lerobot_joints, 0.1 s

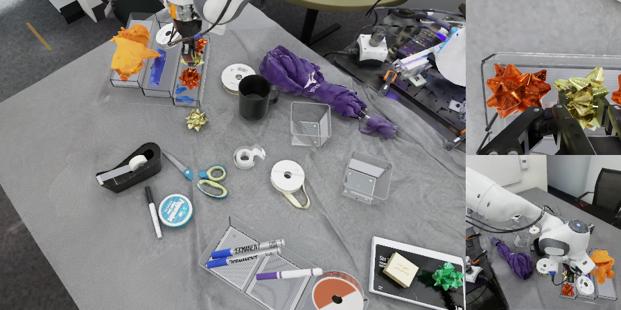R joints -50 62 5 -68 -7 130 0, 518 -554 31, 0 -1 -100, 72 70 -1, 33. Camera 902 52 777, -31 -34 -89, -74 67 0
{"j1.pos": -50.4, "j2.pos": 61.5, "j3.pos": 5.2, "j4.pos": -67.7, "j5.pos": -6.5, "j6.pos": 130.0, "j7.pos": 0.5, "grip.pos": 37}

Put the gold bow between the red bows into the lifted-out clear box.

{"j1.pos": -50.8, "j2.pos": 53.8, "j3.pos": 5.6, "j4.pos": -74.0, "j5.pos": -6.2, "j6.pos": 128.0, "j7.pos": 0.5, "grip.pos": 0}
